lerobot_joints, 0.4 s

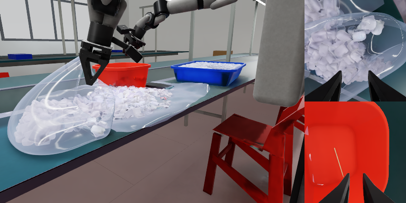R joints -59 24 -57 -69 -2 24 -38, 647 -79 172, 51 27 -82, 86 -9 50, 18. L joints -81 73 -103 -111 -31 4 -46, 354 309 126, 23 17 -96, -75 66 -6, 37. Camera -100 601 213, 62 -73 -27, -76 -65 0
{"right_j1.pos": -58.5, "right_j2.pos": 23.5, "right_j3.pos": -56.8, "right_j4.pos": -69.1, "right_j5.pos": -2.1, "right_j6.pos": 23.9, "right_j7.pos": -38.1, "right_grip.pos": 20, "left_j1.pos": -80.7, "left_j2.pos": 72.6, "left_j3.pos": -102.6, "left_j4.pos": -110.6, "left_j5.pos": -31.0, "left_j6.pos": 4.0, "left_j7.pos": -45.9, "left_grip.pos": 41}

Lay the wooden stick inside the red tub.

{"done": true}
